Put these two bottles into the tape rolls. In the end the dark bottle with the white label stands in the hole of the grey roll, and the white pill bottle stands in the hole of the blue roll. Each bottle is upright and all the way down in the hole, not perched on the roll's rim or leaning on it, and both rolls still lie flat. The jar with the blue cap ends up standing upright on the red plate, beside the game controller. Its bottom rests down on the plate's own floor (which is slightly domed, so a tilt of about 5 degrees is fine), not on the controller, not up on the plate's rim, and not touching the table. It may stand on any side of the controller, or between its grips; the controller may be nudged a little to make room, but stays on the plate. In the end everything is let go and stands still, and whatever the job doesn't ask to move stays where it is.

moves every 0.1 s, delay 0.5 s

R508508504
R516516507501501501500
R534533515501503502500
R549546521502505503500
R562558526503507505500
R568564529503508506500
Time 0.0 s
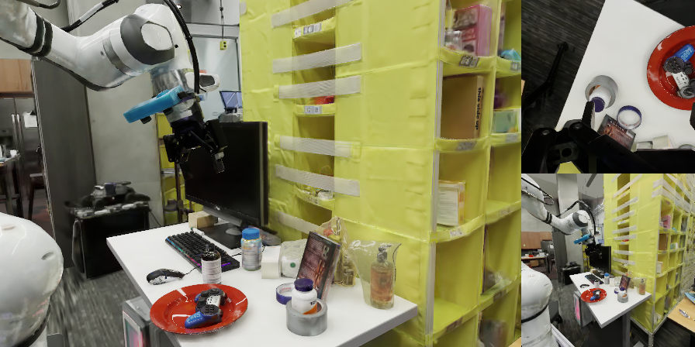C509 R469534436523597497419521554087e392465335

R570566531503509507500
R571564534503509507500
R570563537504509508500
R570564538504509508500
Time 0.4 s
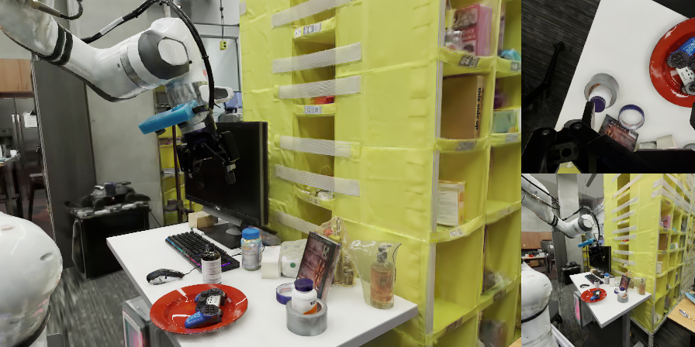C509 R476542440521598499420518557087e397463341

R567567536504508508500
R564569534504507507500
R554566529504505505500
R544562525503504504500
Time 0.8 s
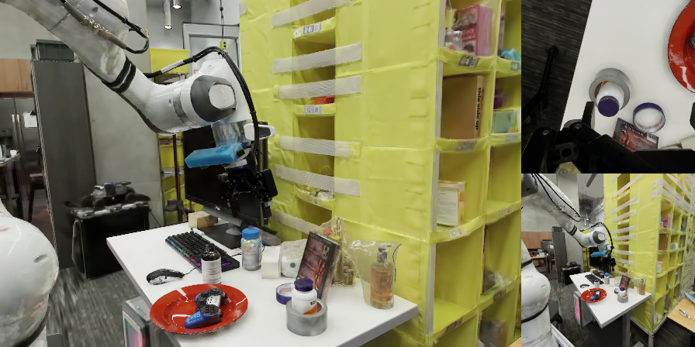C509 R494562446515599500425511565087e412460359

R530548519503502502500
R520535515
R513517511
R509505508
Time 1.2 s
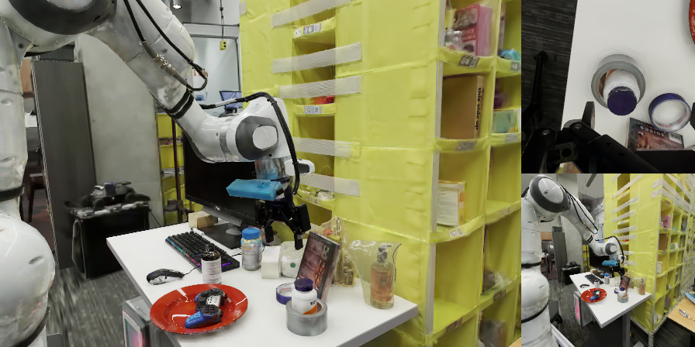C509 R511582453507600502431504572087e429465377

R507497506
R506495505
R505496504
R505497503
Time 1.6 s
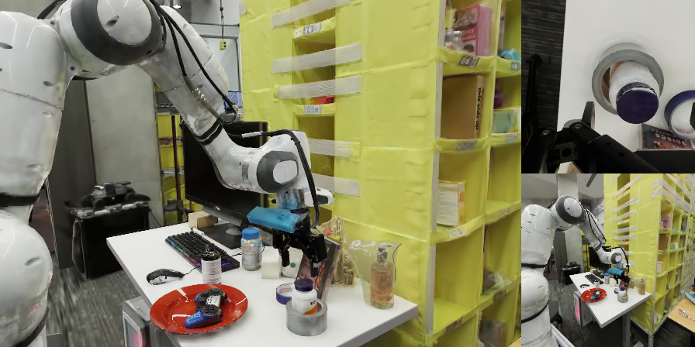C509 R519599457505600503433501575087e441472387

R504497502
R503498501
hold
hold
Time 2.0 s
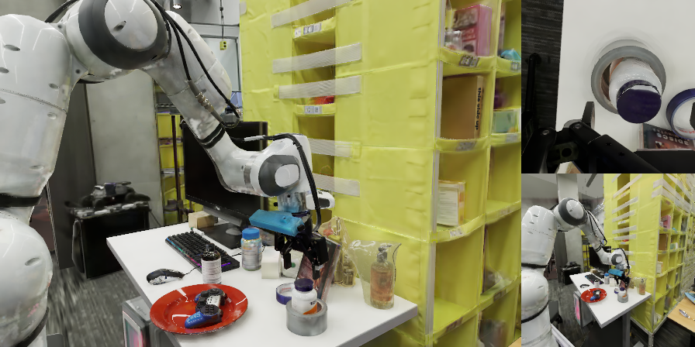C509 R520600457505600503433501575087e442473389

hold
hold
hold
hold
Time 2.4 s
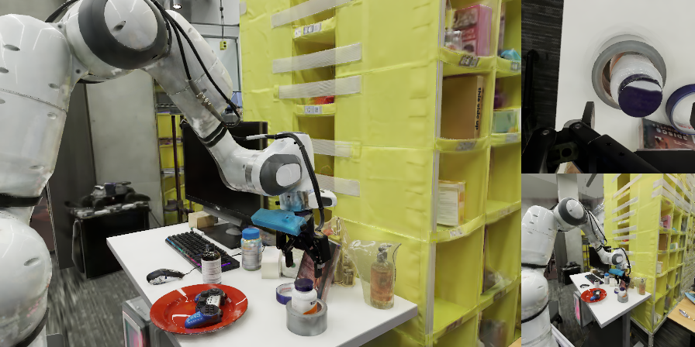C509 R521599458505600505433500574087e442473389

hold
hold
R500512501
R501524503501500499500
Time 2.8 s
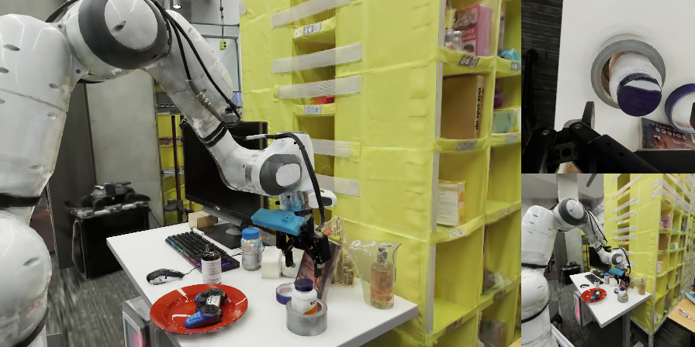C509 R521599458505600505433500574087e442473389

R501539503
R501550502
R500548500
R500541500
R498526498
R497513497499500501500
R497504497
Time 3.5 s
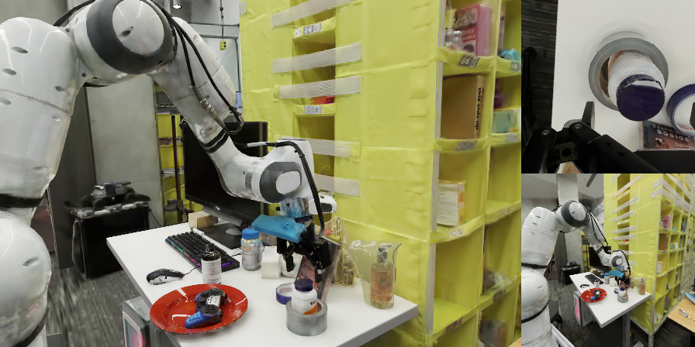C509 R522604459506600506433500574087e444475391

R498500498
R498499499
R498499499
R498499499
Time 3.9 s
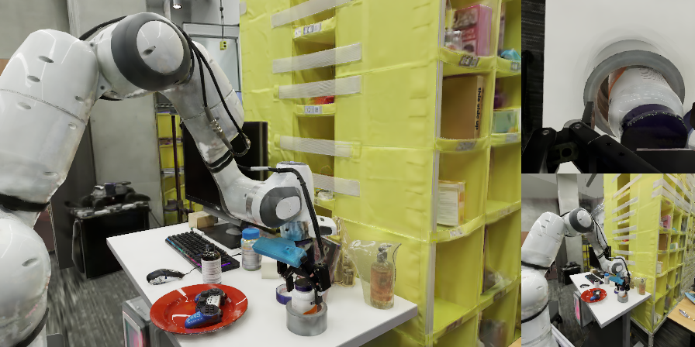C509 R521616459506600506433500574087e448480395

R498499499
R498499499
R498499499
R498499499
R498499499
R498499498
R498499498
R498499498
R498499498499499501460
R499499499499499501460
R499499499500500500460
R500499500500500500460
R501499500500500500460
R500499500500500500460
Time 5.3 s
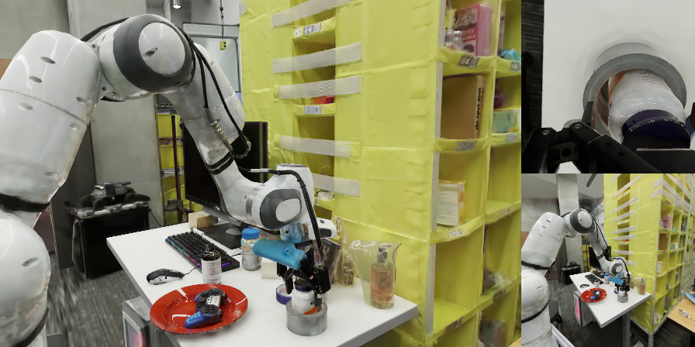C509 R521617458505600505433500574085e449480395

R501499500500500500460
hold
hold
hold
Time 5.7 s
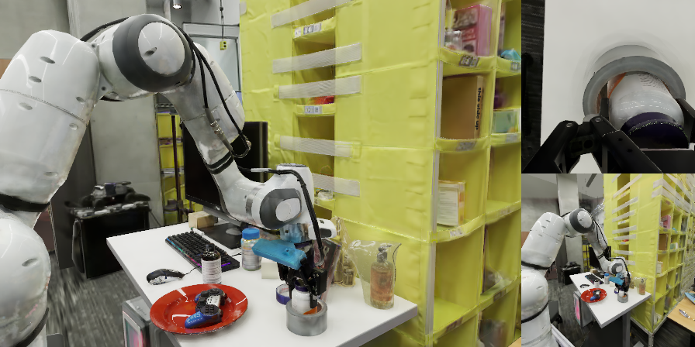C509 R520617458505600505433500574062e449480395

hold
R500492499
R498484498499500501490
R498467497
R498453497
R496447503499498500490
R493447508499497499490
R484461526500495499490
R476476543500493498490
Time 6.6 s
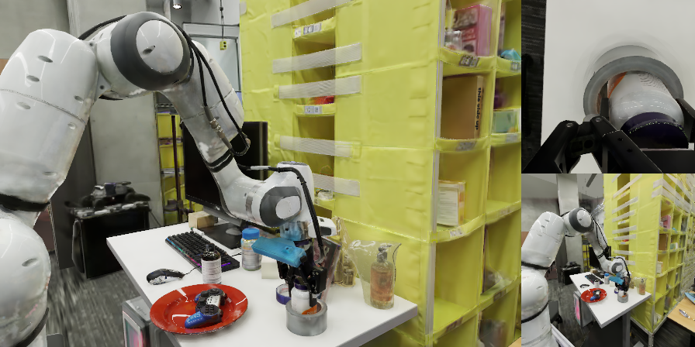C509 R520615458504600504433499574062e448479394

R479491563499491497490
R487500575499491497490
R502510573498493497490
R515519568498495498490
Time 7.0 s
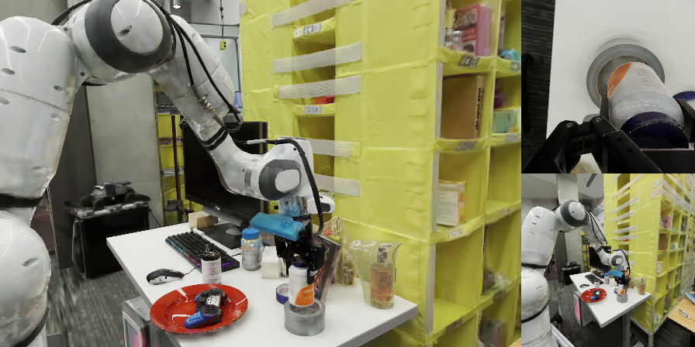C509 R518600459502600505432498573062e443474390

R521534549498498498490
R521545533498499498490
R517545519498500498490
R513540513498500497490
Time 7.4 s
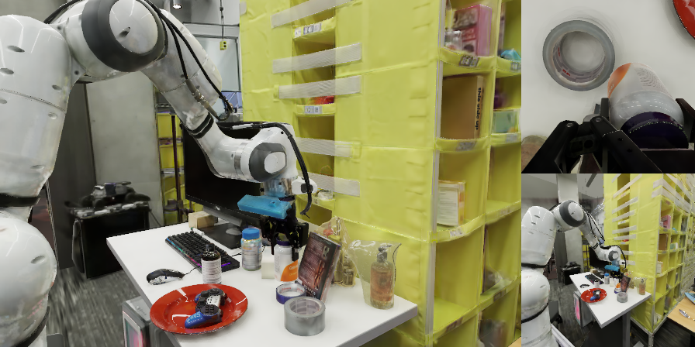C509 R510593476502600507424497565062e440474392

R511527511499500497490
R510516511500501496490
R510509510501501496490
R509507510501501496490
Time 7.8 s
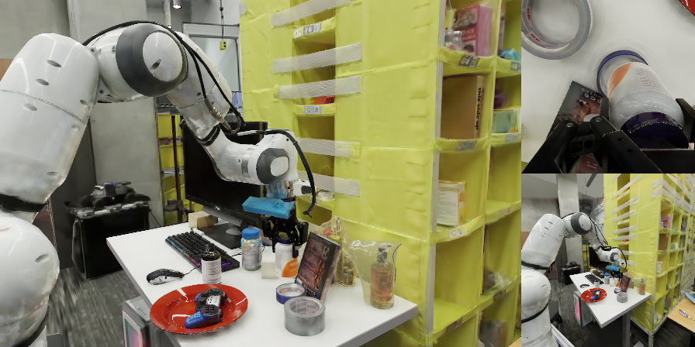C509 R513599488501600507421497562062e445481400

R508507509501501496490
R508508508501501496490
R506508507501501496490
R504507505
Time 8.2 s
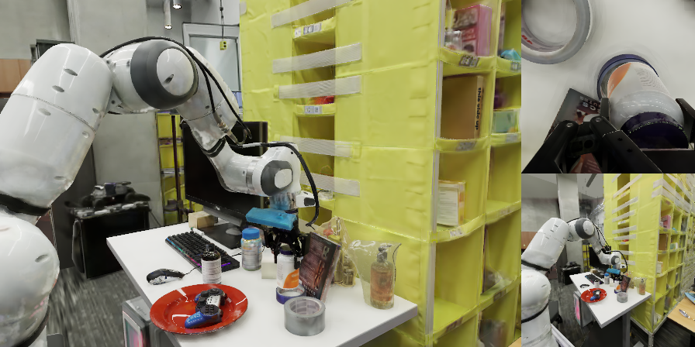C509 R513606489500600505421497561062e448485404

R502504503
R500501502
hold
R500498500
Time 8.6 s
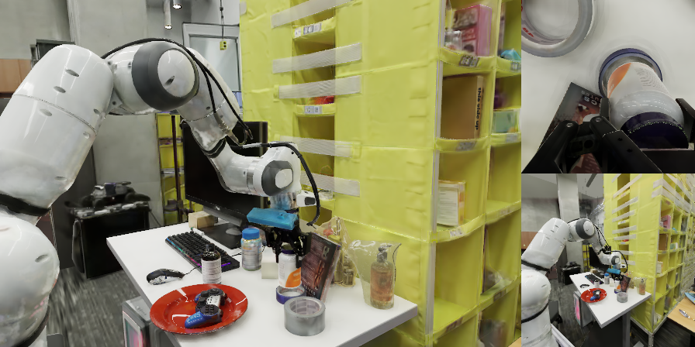C509 R515606490502600505421498561062e448486404

R500498499
R500499498
R500499498
R500499498
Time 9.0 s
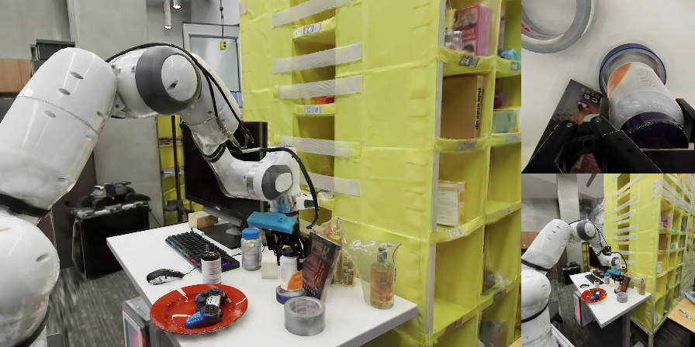C509 R516608491504600506421500562062e449487405

R500499498
R500499498
R500499498
R499507498
R499514498
R499521499
R501527500501500499490
R501526501
R501523502
R499517499
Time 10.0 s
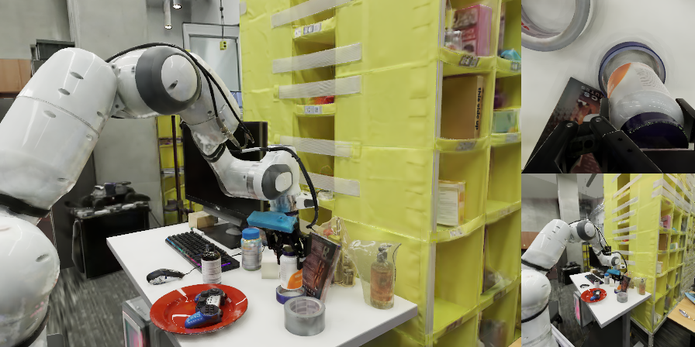C509 R516608492504600506422500562062e449488406

R497511497499500501490
R497506497
R498504497
R498503498
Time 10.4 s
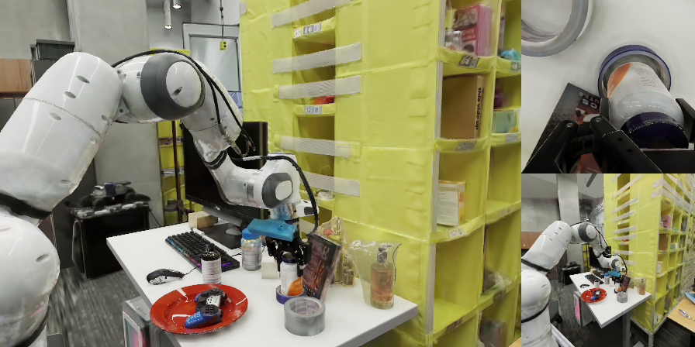C509 R516614492505600506422500562062e450490407

R498503498
R498503498
R498503498
R498503498
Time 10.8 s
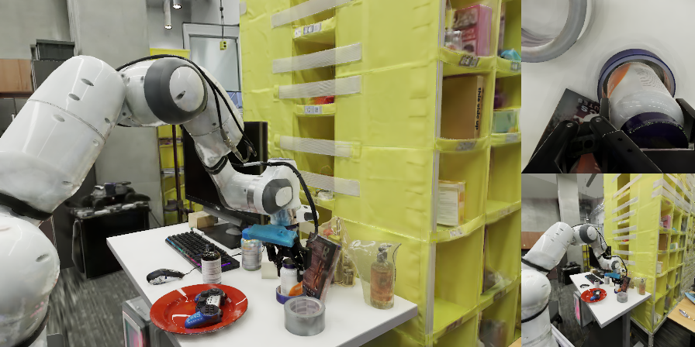C509 R515617491504600506422500562062e451491408

R498502498
R498501498
R498501498
R498501498
R498501498
R498501498
R498501498
R498501498
R498501498
R498501498
R498501498500500500525
R498501498500500500525
R498501498500500500525
R500499500500500500518
R502496504501500499508
R503495505
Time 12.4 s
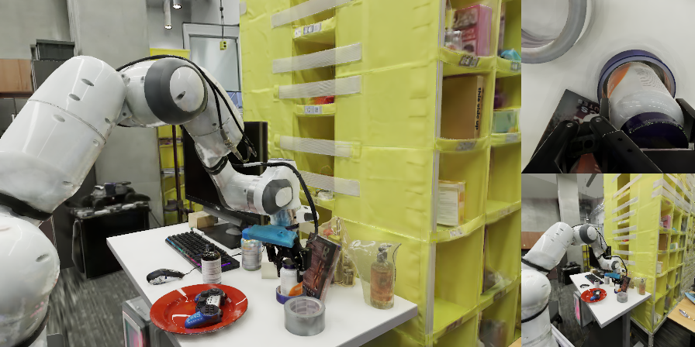C509 R515617491504600506422500562062e451491408

R503495505
R503495505
R503497504
R502499503
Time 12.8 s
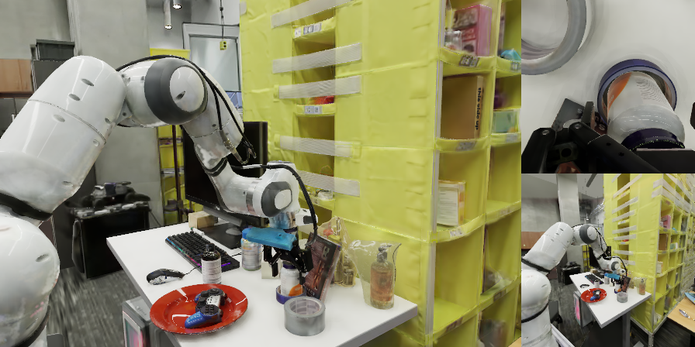C509 R514619490503600504422500562087e451491408

R502501501
R501501501
R501489501
R501477501
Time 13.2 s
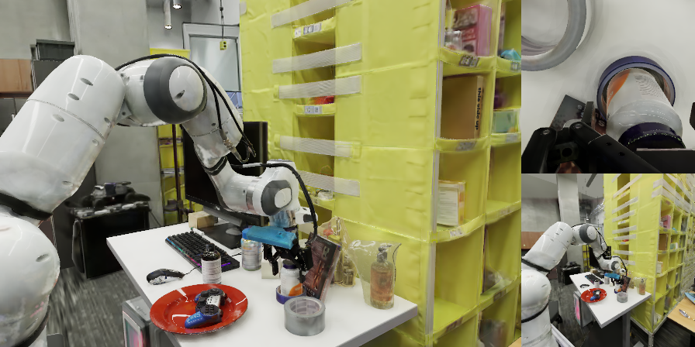C509 R514617490504600505422500562087e450491408

R500455502500499500500
R498437501500498500500
R490430510500496500500
R483431519501494500500
R471445537501491500500
R464460552502489499500
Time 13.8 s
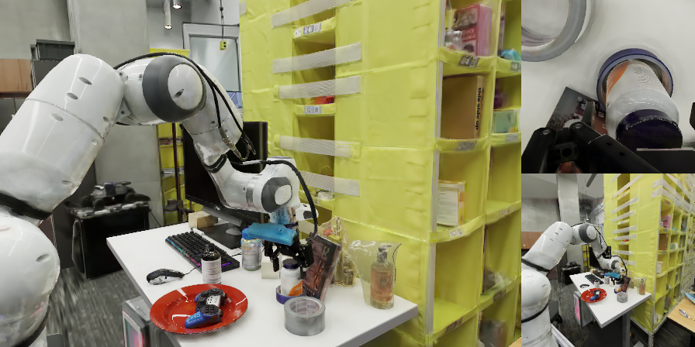C509 R515614492505600507421500562087e450490407

R459478566502487499500
R459491574502487498500
R461502580502488498500
R464509584502489498500
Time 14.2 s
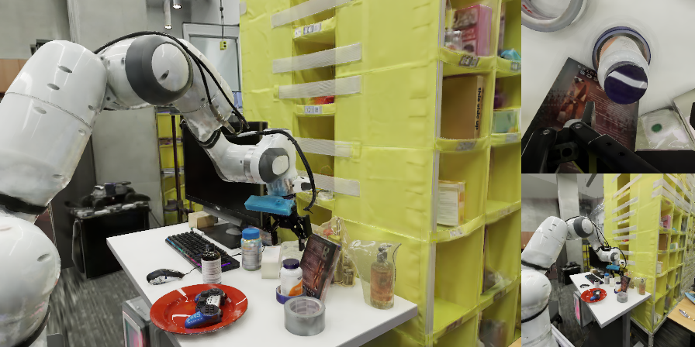C509 R514594497506599509420499560087e445484403

R469513581502490498500
R473515577501492499500
R482519562500494499500
R489522549500496499500
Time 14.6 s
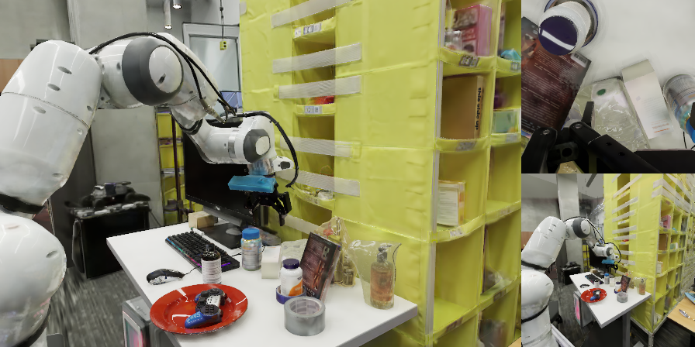C509 R501583516507599515413499549087e441484407

R499526531
R505528517
R508522507
R507514503
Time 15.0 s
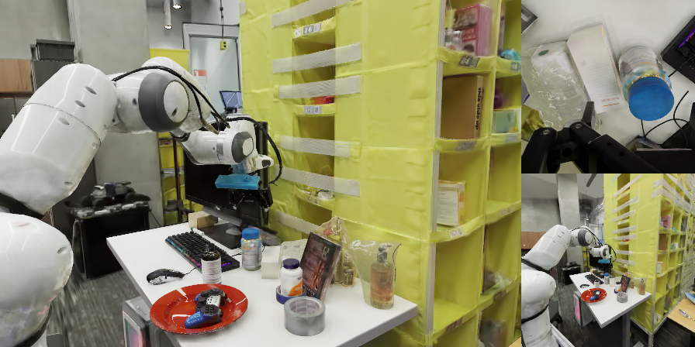C509 R488585539507598519408499540087e440495418

R506506502
R506503502
R506503501
R505504500
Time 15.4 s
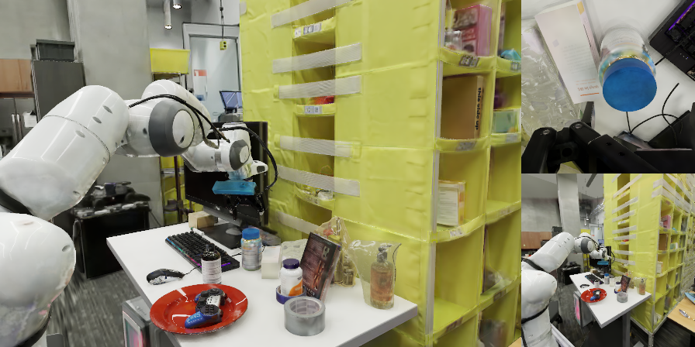C509 R485591548508598520407500537087e440505424

R504505499
R503504499
R501502500
hold
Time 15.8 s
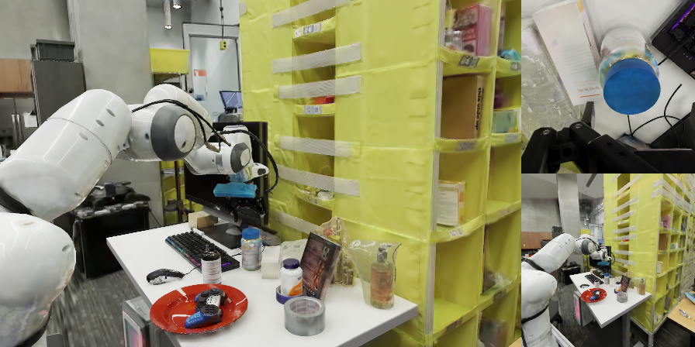C509 R486592549508598520407500537087e440507425

hold
hold
hold
hold
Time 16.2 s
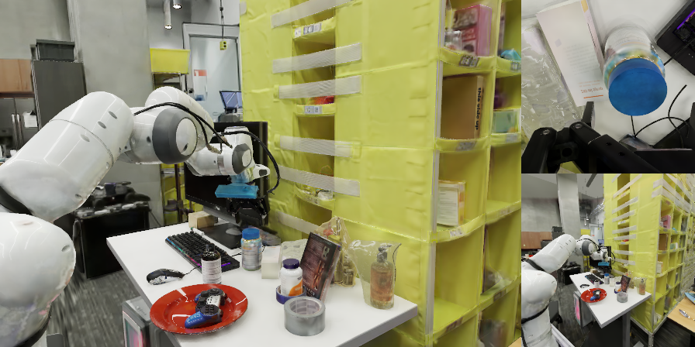C509 R487593549508598519407501537087e441509426

hold
hold
R500508497
R501515496501500500500
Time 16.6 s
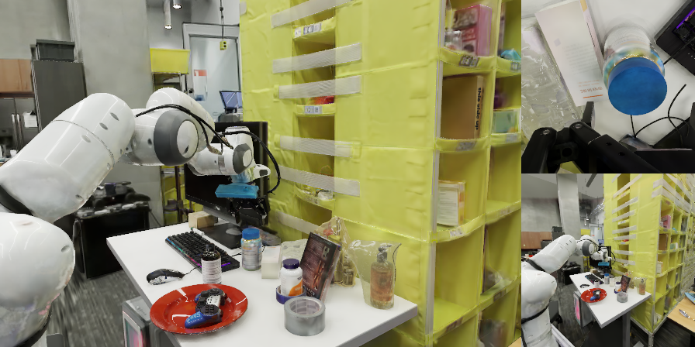C509 R487594549508598519407500537087e441509426

R501526497
R502535499503500499500
R501539502504500499500
R501540503503500499500
R501533502503500499500
R501524503503500499500
R501514501502500499500
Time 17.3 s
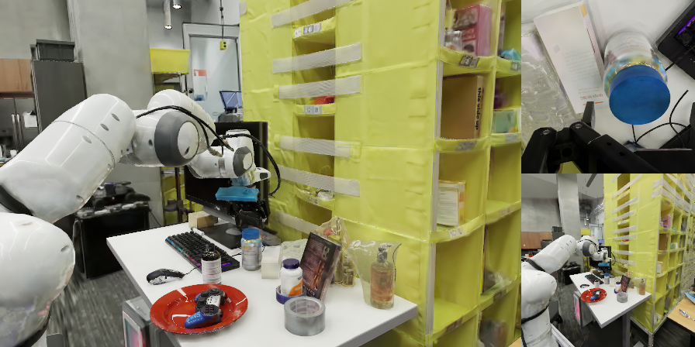C509 R487597548507598518407500537087e441510426

R500508498501500499500
R500503499
hold
hold
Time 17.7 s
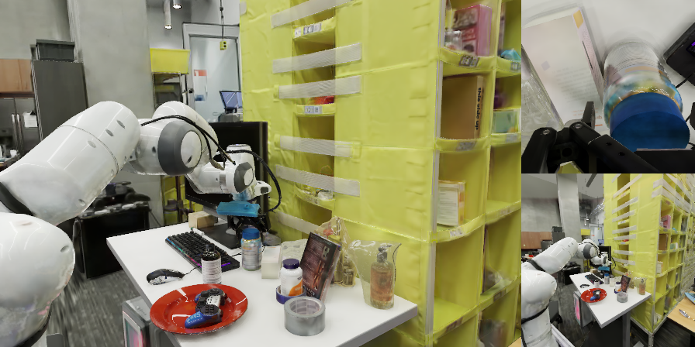C509 R487609548507598518407499537087e442514428

hold
hold
hold
hold
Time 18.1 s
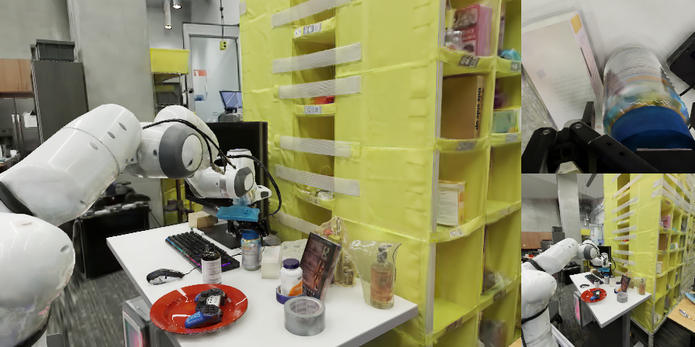C509 R487612547507598518407500537087e442516428

R500497498
R500496498
R501496498
R501498498
hold
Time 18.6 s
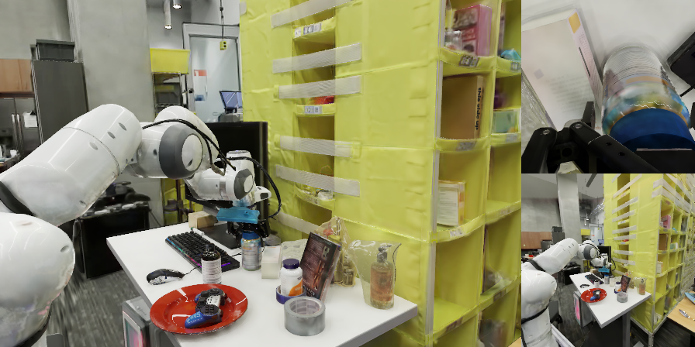C509 R487613548507598519407499537087e442516428

hold
hold
hold
hold
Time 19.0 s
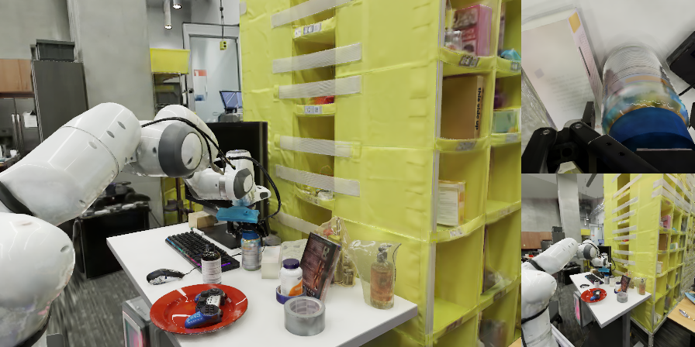C509 R487612548508598520407500537087e442515428

hold
R499500501500500500460
R500500501500500500460
R500500501500500500460
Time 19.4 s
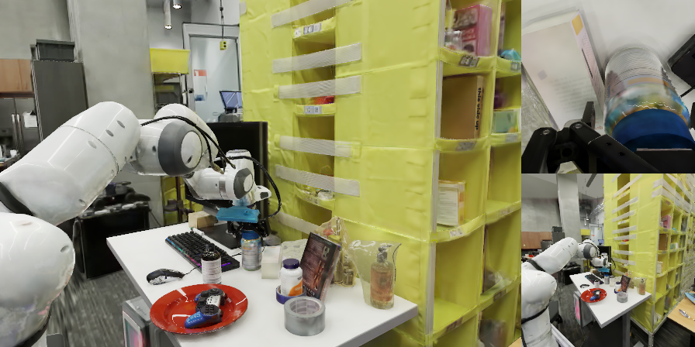C509 R487612547508598519407500537087e442514428

R500500501500500500460
R501500501500500501460
R501500501500500501460
hold
hold
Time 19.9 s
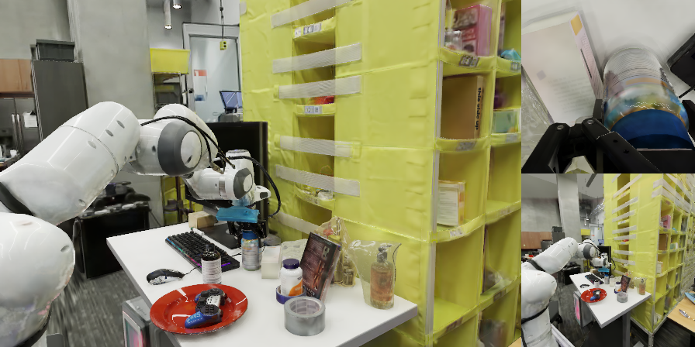C509 R487612547508598519407500537073e442514428

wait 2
R500492499
R499483498498500501490
R499464497
R497446496
R497436494
R495434492
R494450475499498502490
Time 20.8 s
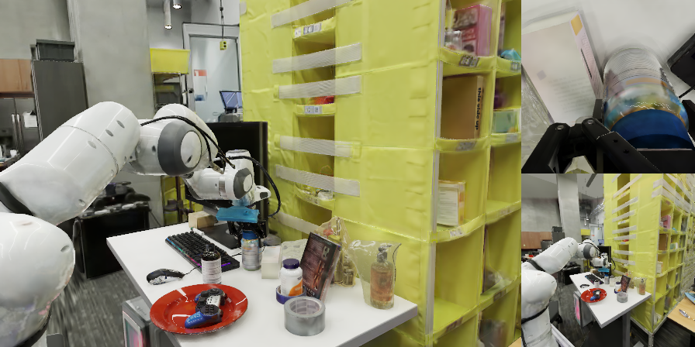C509 R487612547508598519407500537072e442514427

R492466458499498502490
R489484433499496502490
R485492415500495502490
R478494404501494501490
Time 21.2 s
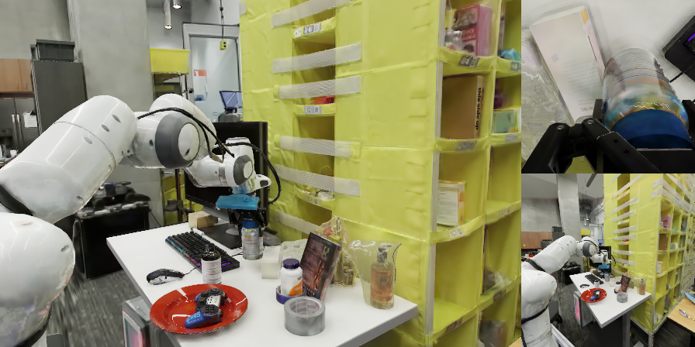C509 R488600547508598518407501537072e441509426

R471494396502493501490
R459495393501492501490
R450498391501492501490
R439498398501492500490
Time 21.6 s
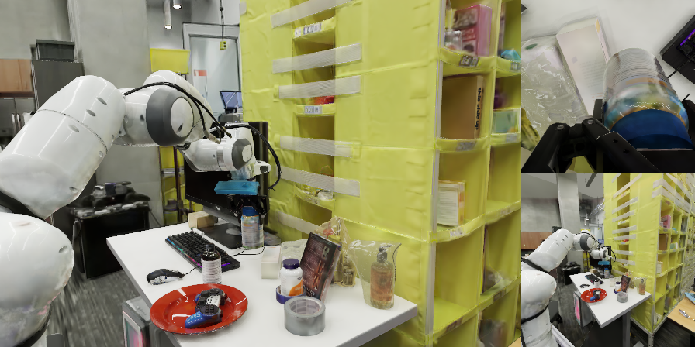C509 R488590539508598517407501538072e440498419

R434495407502493499490
R426492420503493498490
R422490429503493498490
R424491439503494498490
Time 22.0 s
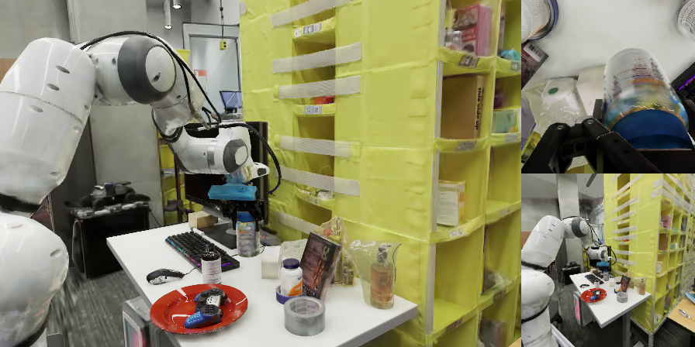C509 R484589516506598519406500535072e436480404

R429493447504495498490
R445500459504497497490
R459506468504498497490
R477511480503499498490
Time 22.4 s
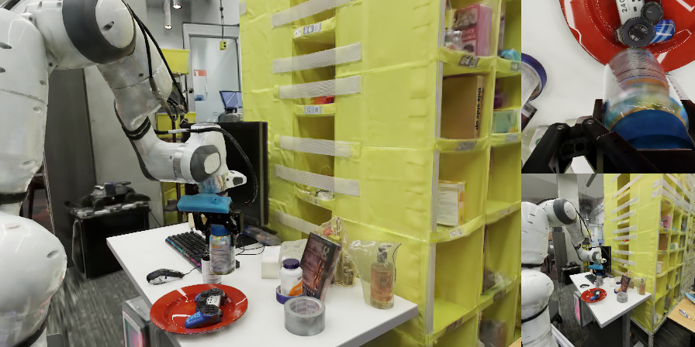C509 R465591493504598518405499530072e426468388

R489515490503500498490
R496509498503500499490
R498504502503500499490
R498500504503499499490
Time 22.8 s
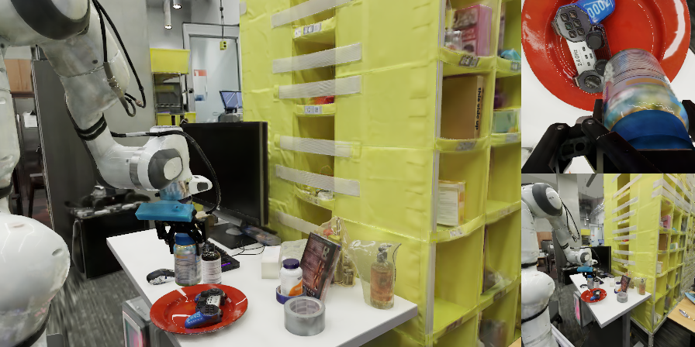C509 R444592479504598518403499525072e415462377

R499498505503499499490
R499498505503499499490
R498498505503499499490
R498499503
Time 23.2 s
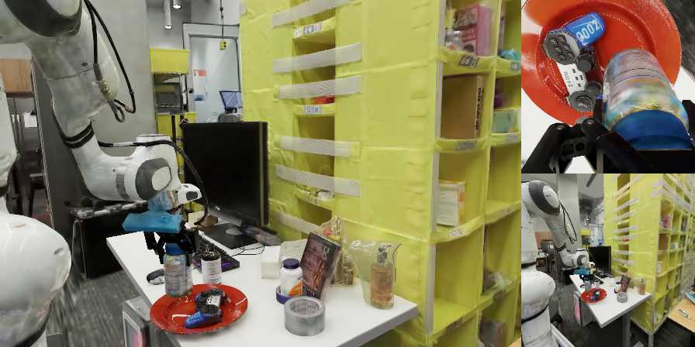C509 R441596474504598518403499526072e414462375

R498499502
hold
hold
hold
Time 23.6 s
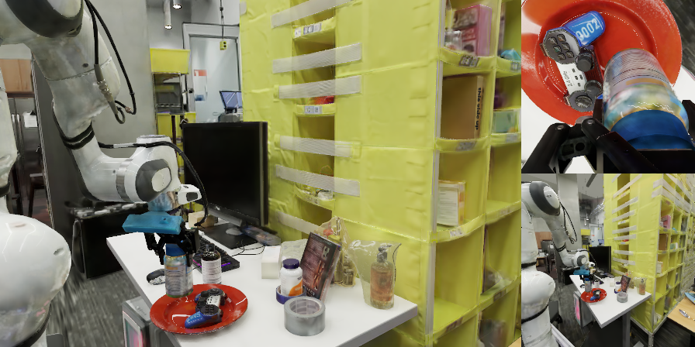C509 R441596475504598519403499526072e414462375

hold
hold
R501506497
R502513495501500499490
